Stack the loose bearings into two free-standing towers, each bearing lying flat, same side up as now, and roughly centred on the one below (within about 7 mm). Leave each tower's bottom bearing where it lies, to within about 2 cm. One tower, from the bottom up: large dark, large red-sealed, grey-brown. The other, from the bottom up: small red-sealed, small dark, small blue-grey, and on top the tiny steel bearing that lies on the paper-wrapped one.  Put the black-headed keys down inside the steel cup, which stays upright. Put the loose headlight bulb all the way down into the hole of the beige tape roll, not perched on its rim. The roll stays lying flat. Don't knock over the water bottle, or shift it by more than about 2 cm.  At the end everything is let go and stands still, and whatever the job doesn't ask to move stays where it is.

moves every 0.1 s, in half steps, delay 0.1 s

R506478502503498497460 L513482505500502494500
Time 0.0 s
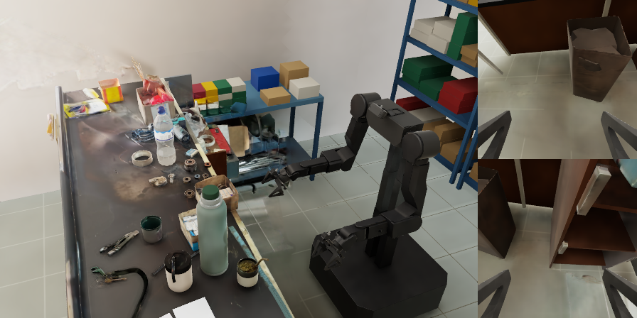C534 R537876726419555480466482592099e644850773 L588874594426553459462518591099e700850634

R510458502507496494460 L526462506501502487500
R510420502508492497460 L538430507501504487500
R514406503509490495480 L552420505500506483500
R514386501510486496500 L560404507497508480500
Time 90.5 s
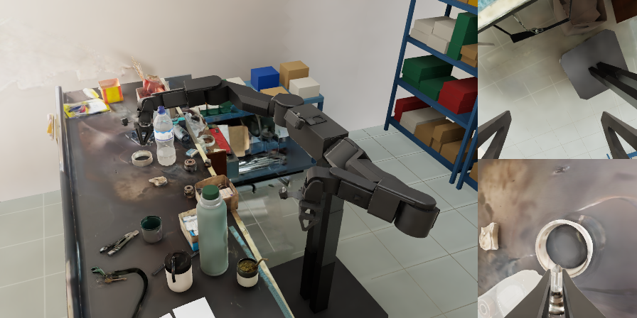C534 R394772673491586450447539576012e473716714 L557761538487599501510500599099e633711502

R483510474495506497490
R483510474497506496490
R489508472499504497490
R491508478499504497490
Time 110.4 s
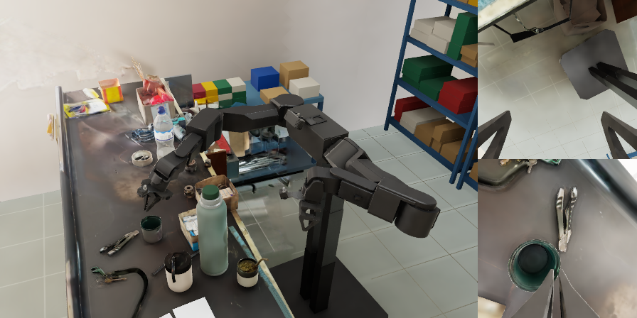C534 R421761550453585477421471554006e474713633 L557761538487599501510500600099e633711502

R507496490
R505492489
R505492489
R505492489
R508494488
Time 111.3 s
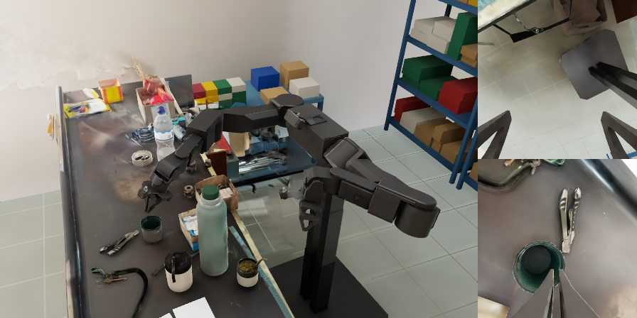C534 R421761549454585476421472554006e474714633 L557761538487599501510500600099e633711502

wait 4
R507494521504496502525
R516488541507492503525
R521482563510488507514
R520472574511488510500
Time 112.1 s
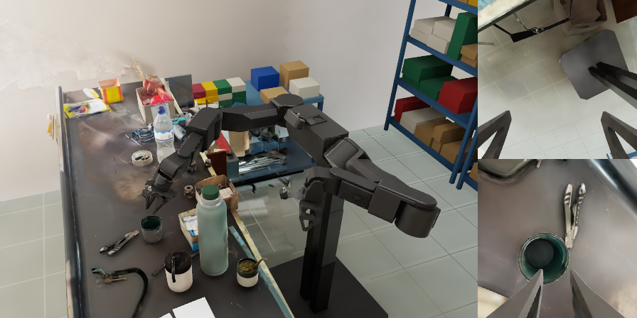C534 R424761552455586476419471551029e472713637 L557761538487599501510500600099e633711502

R520472554510488507500
R525474550510488507500
R529478560512488508500
R529474574514486509500
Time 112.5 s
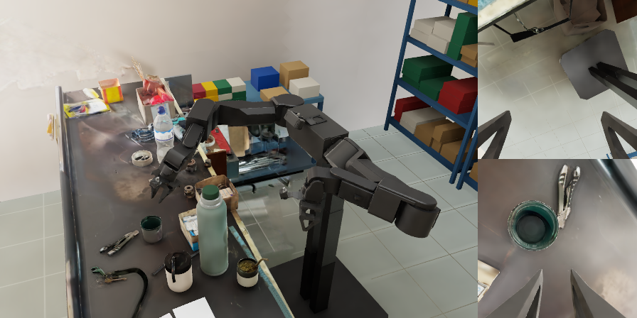C534 R429758563454586478417466543030e468710649 L557761538487599501510500600099e633711502

R512478553509492509500
R517478548509490509500e503456544
R528482558513486506500e506452552
R527472577514486507500
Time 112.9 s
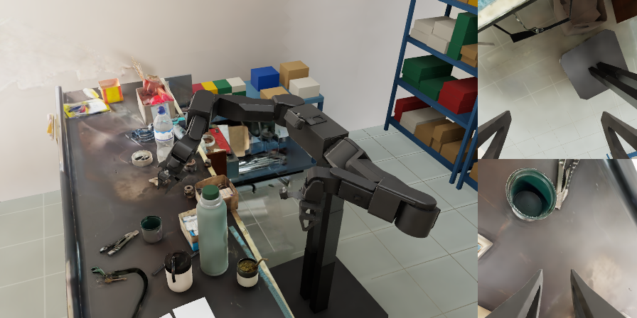C534 R433756573452586481415460535030e467705660 L557761538487599501510500600099e633711502

R512478559508494506500
R519486553511492505500
R529484560514488507500e515454547
R528472576514486509500e521442563
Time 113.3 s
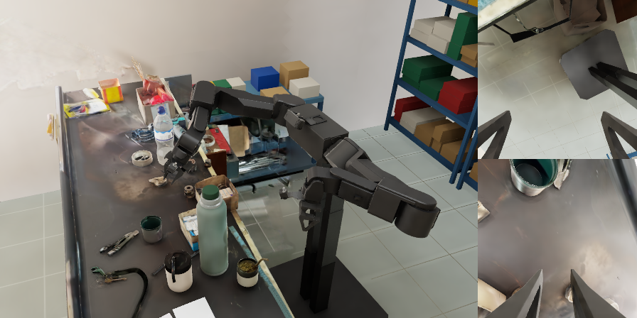C534 R437754584451586484414456526030e468700669 L557761538487599501510500600099e633711502

R513474560508492506500
R519486553509492504500
R527492564514490502500
R532480577515488505500e529452560
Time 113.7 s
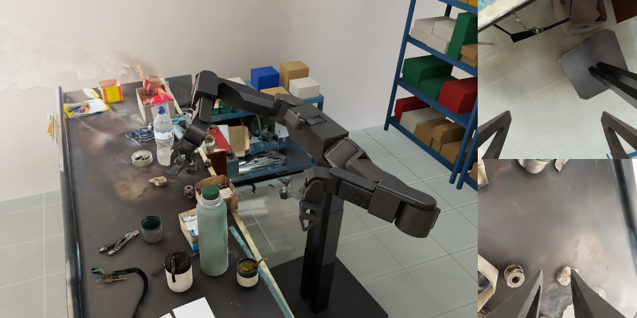C534 R441750595449585486414452517030e470693678 L557761538487599501510500600099e633711502

R515476556508494506500e527450544
R520480554510492507500
R527488564512488503500
R529486583514488502500
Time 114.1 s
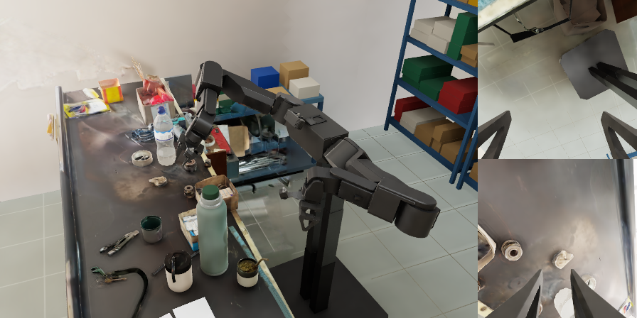C534 R445747605448585488415448507030e474687687 L557761538487599501510500600099e633711502

R514480558509496504500e531464546
R519484552509494504500e533462538
R528484562513488504500
R530480576513488504500
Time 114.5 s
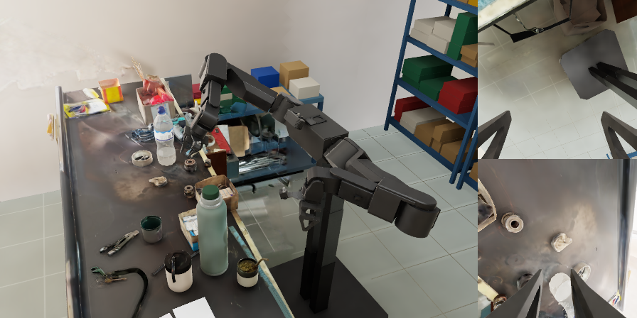C534 R448745615447584491415447500030e478683695 L557761538487599501510500600099e633711502

R516486559509496504500
R519486553509494504500
R525488563513488504500
R526480579511490505500
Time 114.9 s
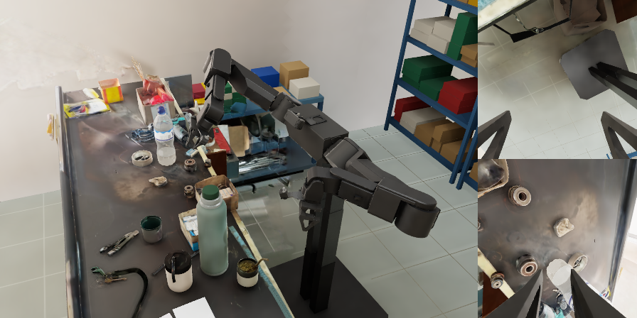C534 R454742627446584494417446488030e483681706 L557761538487599501510500600099e633711502

R517486557507496503500
R512494553508492502500
R510500567513484502500
R508496586510486503500
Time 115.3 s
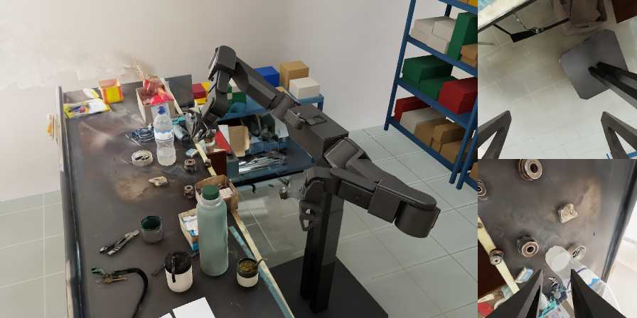C534 R457741638445584495419446476030e489683717 L557761538487599501510500600099e633711502

R504496560505494503500
R497506552505492503500
R491514560511482501500
R484518579507486499500
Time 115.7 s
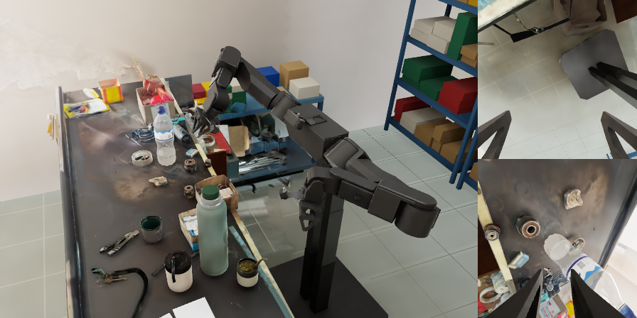C534 R457742650445583495423447464030e494688728 L557761538487599501510500600099e633711502

R483508554
R478512545500494500500e515542538
R471522550504482500500e515550538
R462534564500486496500
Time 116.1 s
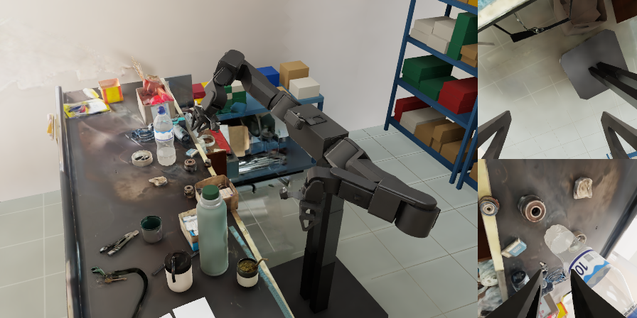C534 R454745660445583492429449452030e498695737 L557761538487599501510500600099e633711502

R474522545
R474518541501494498500
R469528545504482500500
R460536560502488496500
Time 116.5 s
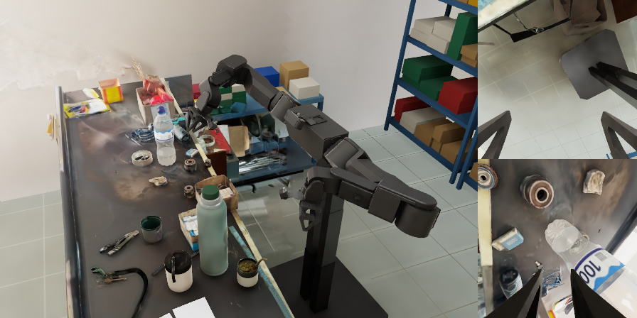C534 R448751669447584488435450442030e501702743 L557761538487599501510500600099e633711502

R476524544
R476520541501494498500
R468528547504484500500
R464538560502488496500
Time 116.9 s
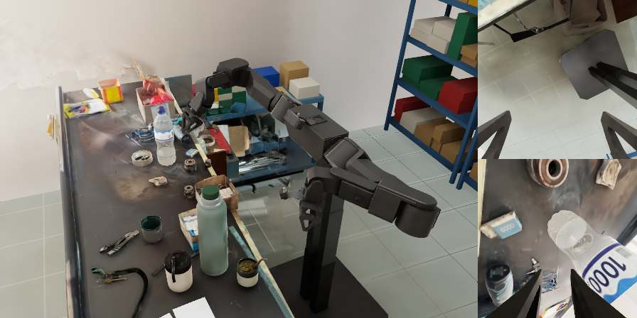C534 R441756677448584484442452434030e503707746 L557761538487599501510500600099e633711502

R480524541502494496500
R479524534505496494500
R466528539512490494500
R459538549513492491500
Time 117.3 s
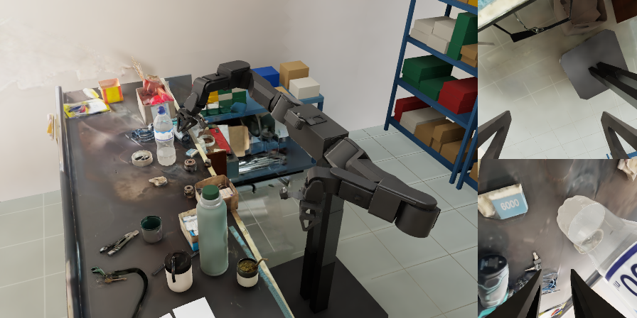C534 R435762686451585483447455428030e504711748 L557761538487599501510500600099e633711502

R474528532512496494500
R475534528514500489500
R461536535522498486500
R455536538524502487500
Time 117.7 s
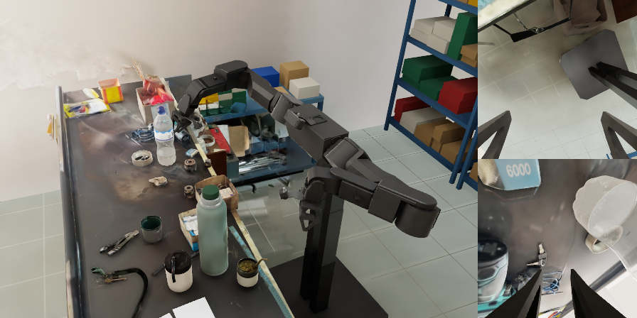C534 R428767693456589490448465422030e501709745 L557761538487599501510500600099e633711502

R456534536527504486500
R459532534525506485500
R463526526523508489500e454496453
R470520525520508492500e461504461
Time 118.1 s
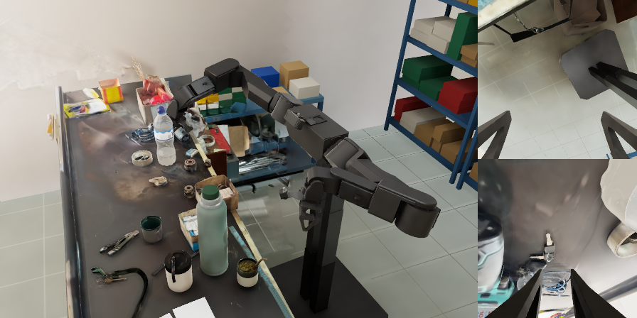C534 R419773698464593506445484418030e492704735 L557761538487599501510500600099e633711502

R478520514513506491500
R478510514514506494500
R483512512513504495500
R489514517512504494500
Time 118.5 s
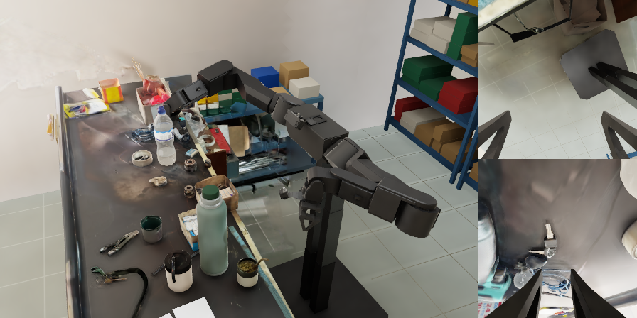C534 R414775700468594515442493419030e486704729 L557761538487599501510500600099e633711502

R495512515509504495500
R497512510505502498500e492516498
R501516507e496522505
R504520502
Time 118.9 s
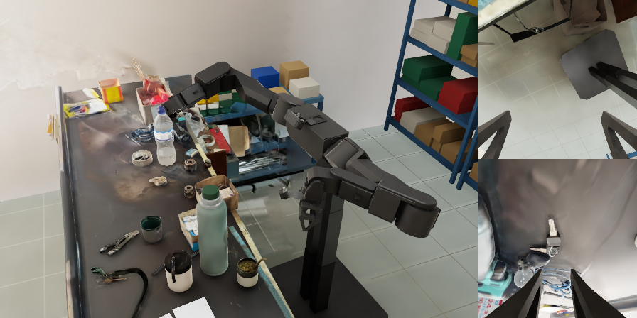C534 R412777701470593522441500419030e483705725 L557761538487599501510500600099e633711502

R505512507
R505506509
R503502508
R503502508
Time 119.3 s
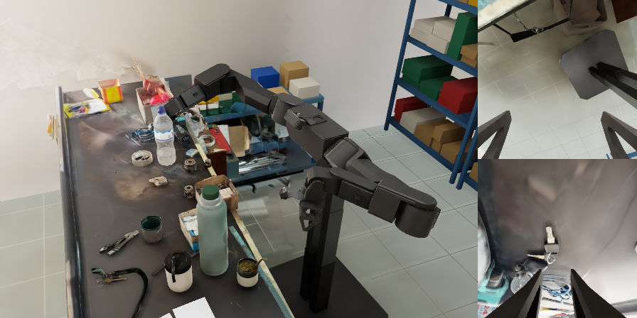C534 R412779701471593521441500419030e482706725 L557761538487599501510500600099e633711502

R503502508
R503500508
R502500505
hold
hold
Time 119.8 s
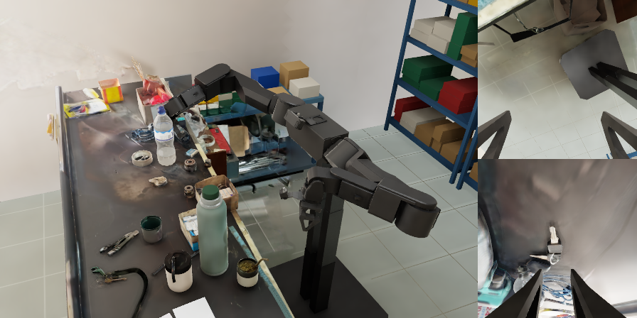C534 R413779702471593521440500420030e482707726 L557761538487599501510500600099e633711502

hold
R502514501
R502526501
R505532503
R501518503
R500510500
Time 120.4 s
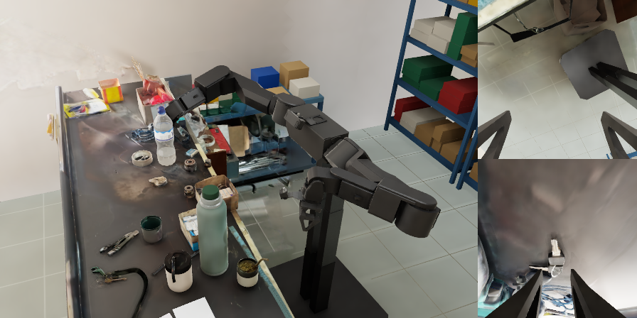C534 R413784702472593522441500420030e482709726 L557761538487599501510500600099e633711502

R498510499
R500514500
R500514500
R500514500
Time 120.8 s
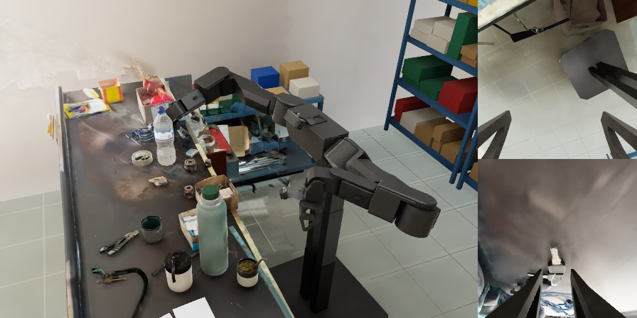C534 R413787702471593521441500420030e482711726 L557761538487599501510500600099e633711502

R498512499
R500506500
hold
hold
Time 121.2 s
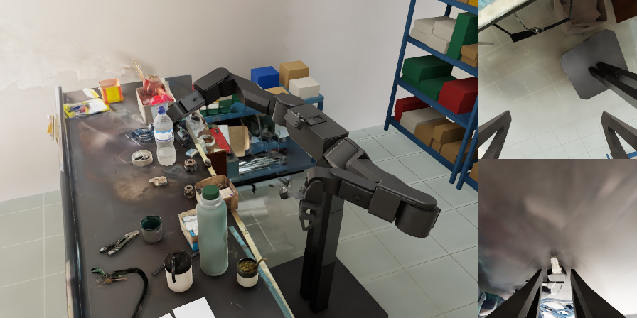C534 R413789703471593521440500420030e481712726 L557761538487599501510500600099e633711502

hold
R498498499500500500478
R500498500500500500478
R500498500500500500489
R501500498500500500489
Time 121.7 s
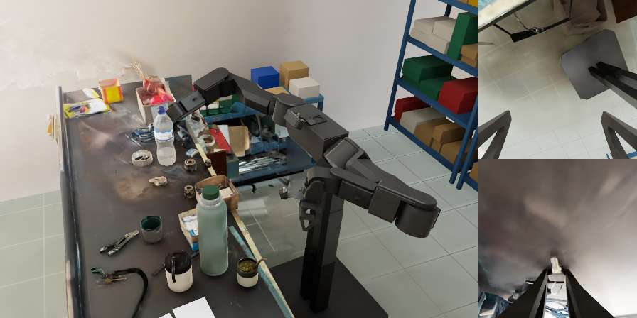C534 R413789703471593521440500420019e481712726 L557761538487599501510500600099e633711502

R501500498500500500490
hold
hold
R501484498
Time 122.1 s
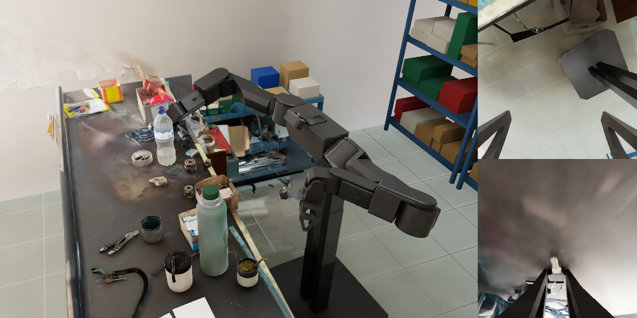C534 R413789702471593521440500420019e481712726 L557761538487599501510500600099e633711502

R500470500
R499444497
R497424496
R495444493
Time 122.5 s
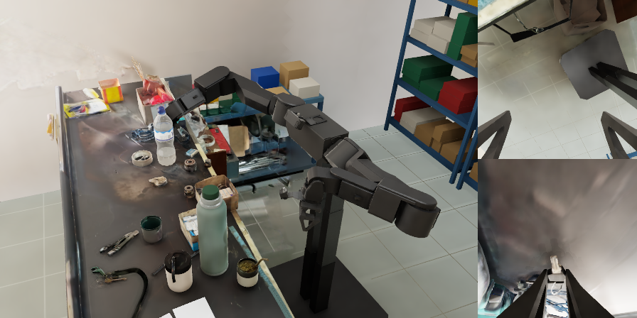C534 R414783703473594521440500420019e482710726 L557761538487599501510500600099e633711502

R495474496
R501494498
R501494498
R499494497
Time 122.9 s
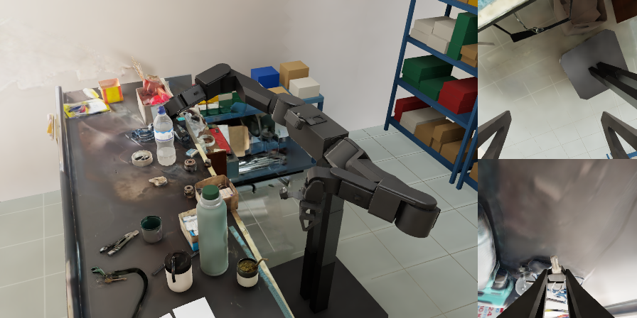C534 R413779702472594520440499420019e483707727 L557761538487599501510500600099e633711502

R499494497
R498494499
R499494497
R498492499
R498494499
